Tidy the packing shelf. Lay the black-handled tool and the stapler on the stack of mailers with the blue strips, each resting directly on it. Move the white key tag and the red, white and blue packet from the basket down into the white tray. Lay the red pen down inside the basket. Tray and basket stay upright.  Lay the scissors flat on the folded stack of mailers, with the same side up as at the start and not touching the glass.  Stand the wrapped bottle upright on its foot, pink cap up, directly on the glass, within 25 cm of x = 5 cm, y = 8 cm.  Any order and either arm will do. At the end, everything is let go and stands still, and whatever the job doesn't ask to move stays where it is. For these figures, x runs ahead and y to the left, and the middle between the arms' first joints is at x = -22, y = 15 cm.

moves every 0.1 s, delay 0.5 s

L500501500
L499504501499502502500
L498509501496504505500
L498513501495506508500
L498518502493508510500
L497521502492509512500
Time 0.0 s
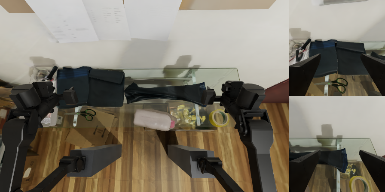C573 R579643305499565576600500500085 L407641305501564577600502497086

L496525501490512514500
L496528500489514515500
L495530499489515515500
L495532498488517515500
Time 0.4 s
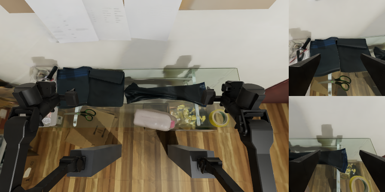C573 R579643305499565576600500500085 L407646306501568573599509490086

L494533497487519515500
L495534495486521515500
L495534493485521513500
L495534491485522512500
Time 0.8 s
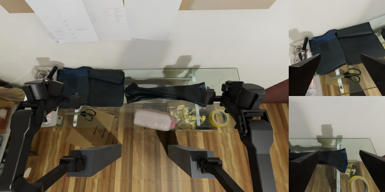C573 R579643305499565576600500500085 L406656306500578563593524471086

L495533490485523511500
L495532489485524510500
L496529489486524509500
L496528487486524507500
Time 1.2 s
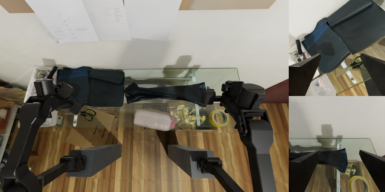C573 R579643305499565576600500500085 L404669304499588548575532442086

L496526487487523505500
L497524487488521503500
L498522487489520503500
L498519488490518502500
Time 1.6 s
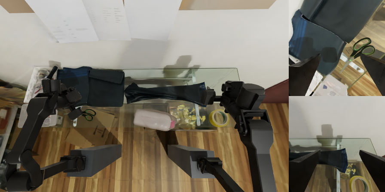C573 R579643305499565576600500500085 L402682299499596529547526415086

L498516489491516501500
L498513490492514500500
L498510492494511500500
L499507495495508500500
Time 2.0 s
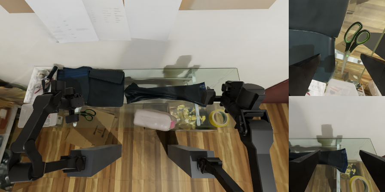C573 R579643305499565576600500500085 L401692294500599511516511402086

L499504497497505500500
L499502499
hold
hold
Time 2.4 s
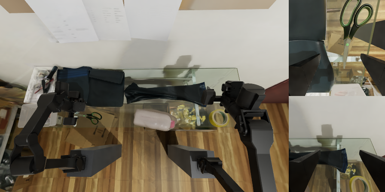C573 R579643305499565576600500500085 L400698289501600499495500400086

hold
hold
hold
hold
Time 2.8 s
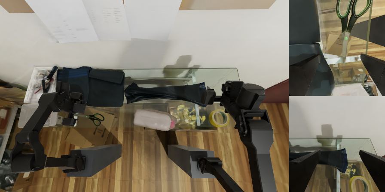C573 R579643305499565576600500500085 L400700288501600496488496401086

hold
L510499497501502500500
L530500489500509500500
L545501481500514500500
L538502481500512500500
L518501489500506500500
L504500498
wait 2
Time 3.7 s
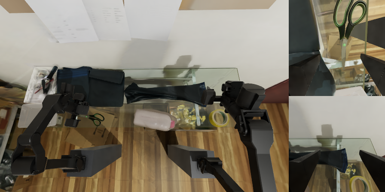C573 R579643305499565576600500500085 L407700286501600496481496402086

hold
L500506500500499500462
L500512501500498500462
L501516500499497500476
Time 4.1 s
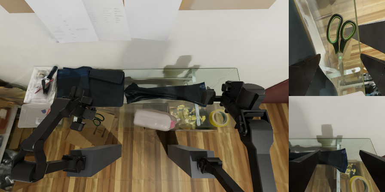C573 R579643305499565576600500500085 L414700282500600496474496404086

L501512500
L501512499500499500508
L500514499
L500515500
L500512500
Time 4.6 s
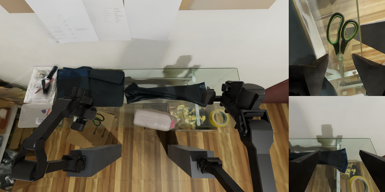C573 R579643305499565576600500500085 L414703282500600496475496403045

L500506499
L500502499
L500501499500500500460
L500500499500500500460
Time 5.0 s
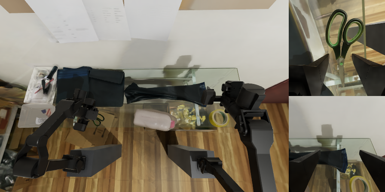C573 R579643305499565576600500500085 L414708282500600496476497403048

L500500499499500500466
L500500500499500500471
L500500500500500500471
L500500500500500500471
